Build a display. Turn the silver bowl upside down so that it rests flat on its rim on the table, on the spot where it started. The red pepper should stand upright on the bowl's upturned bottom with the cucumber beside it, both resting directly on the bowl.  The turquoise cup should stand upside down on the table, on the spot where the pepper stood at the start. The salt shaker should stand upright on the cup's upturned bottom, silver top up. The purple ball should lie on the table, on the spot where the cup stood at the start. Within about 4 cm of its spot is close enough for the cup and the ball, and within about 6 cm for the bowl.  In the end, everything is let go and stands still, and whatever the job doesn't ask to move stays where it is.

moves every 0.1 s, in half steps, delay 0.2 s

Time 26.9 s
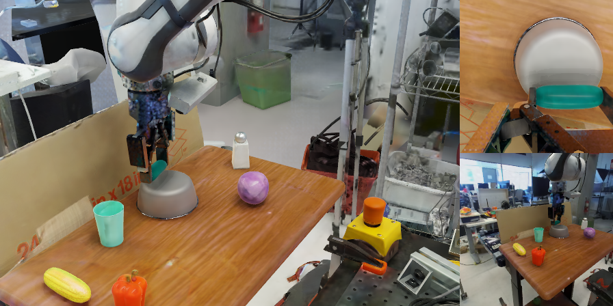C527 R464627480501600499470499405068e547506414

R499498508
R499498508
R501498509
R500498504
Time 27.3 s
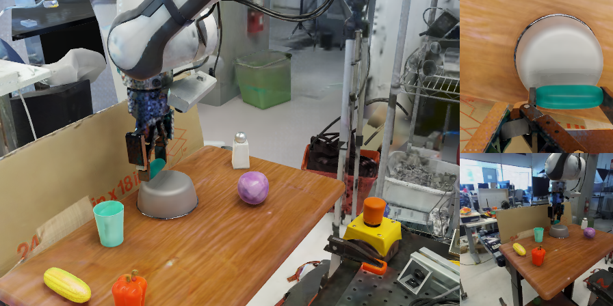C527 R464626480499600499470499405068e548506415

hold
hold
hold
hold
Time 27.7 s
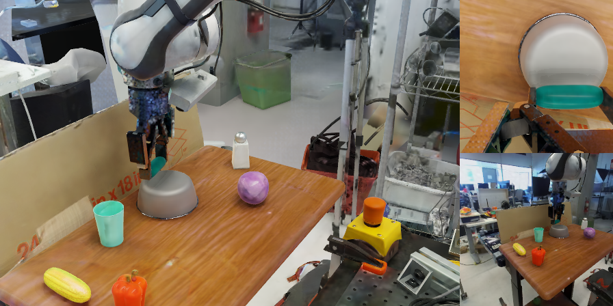C527 R464626481499600500470499405068e548506415

hold
hold
hold
R500504500
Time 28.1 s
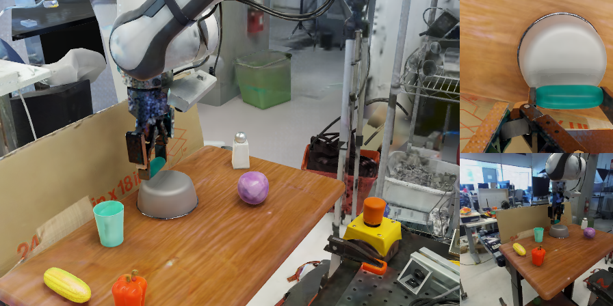C527 R464626481499600500469500405068e548506415

R499508502
R497514501
R497522501
R495522502
R495520502
R495514502
R495508502
R495506502501500498520
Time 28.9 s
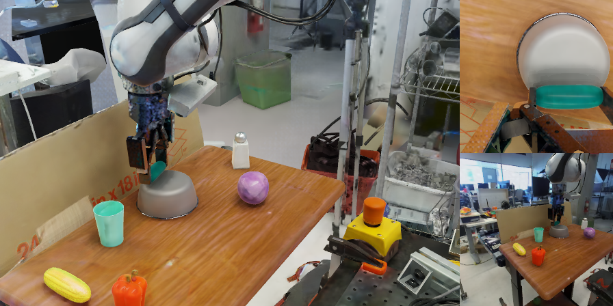C527 R464628481500600500469500405068e548507416

R495504502501500498520
R495494502501500498520
R498482499499500497513
R501460485
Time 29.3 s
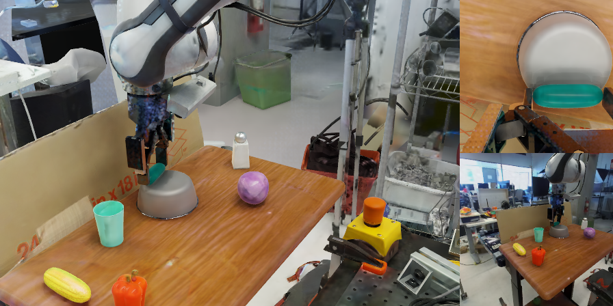C527 R463629481499600500469500405080e547508416

R505442470
R510426431499498497500
R514416399499496497500
R524424353497492497480
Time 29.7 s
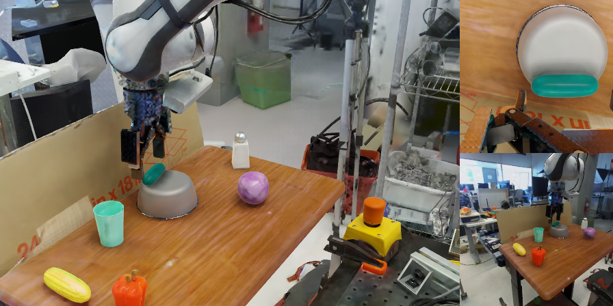C527 R461626482499600501469500405088e547508416

R535436319498492495480
R542454300498492495484
R546468295500492496493
R547480298499492497500
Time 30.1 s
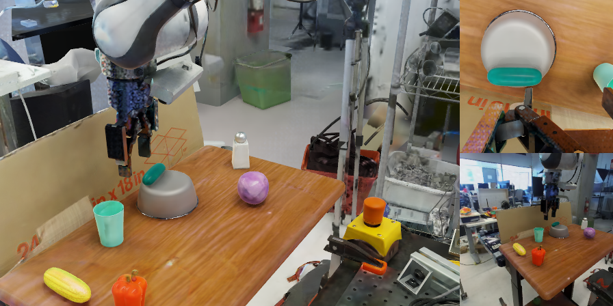C527 R458616463499600500472500404071e551498407

R547488302500492500500
R548496311500492500500
R545502319502492501500
R545514344502492501500
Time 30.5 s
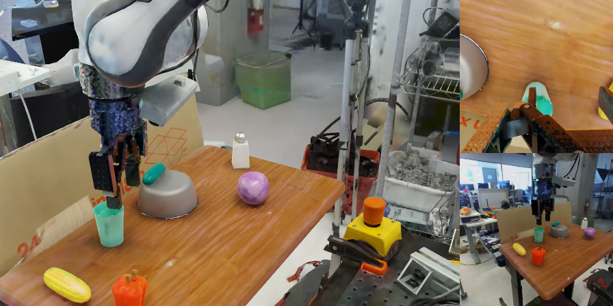C527 R459614437500600499476499403068e555490397

R540524368502492501500
R537530411
R535532447
R530520477
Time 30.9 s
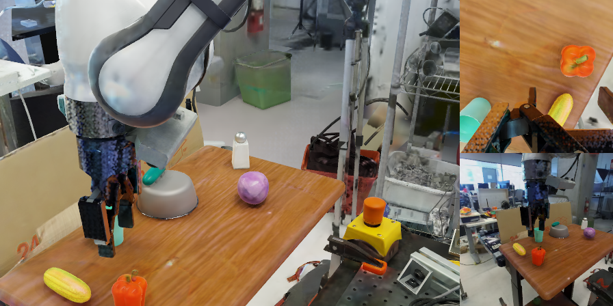C527 R460616411500600500481500402068e557486389

R525510494
R520504499
R517500500
R517500500
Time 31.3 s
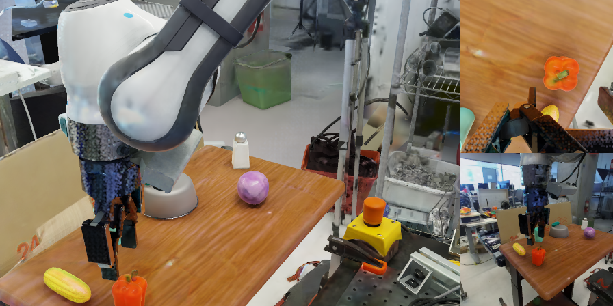C527 R462620404500600500482500402068e557486387

R517498500
R515496501
R510494502
R508492503
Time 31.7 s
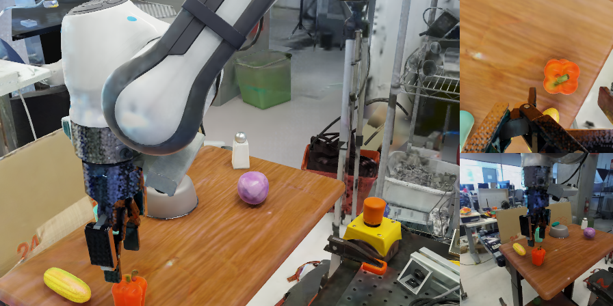C527 R463621404500600500482500402068e557485387

R503494503
R501496503
hold
hold
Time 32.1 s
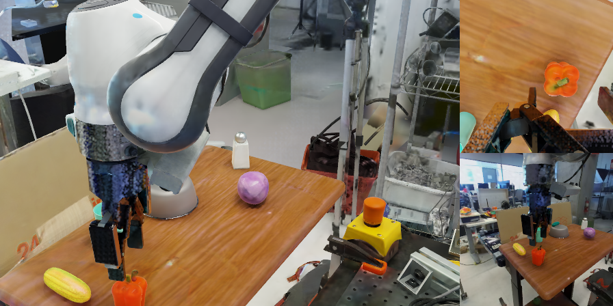C527 R465620404500600500482500402068e559485387

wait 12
R498512499
R497520501
R496542500
R494558500
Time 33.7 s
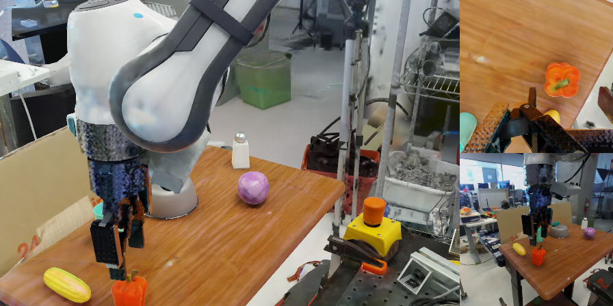C527 R465620404500600500482500402068e559485387

R491566501
R489568500
R489552500
R487534501
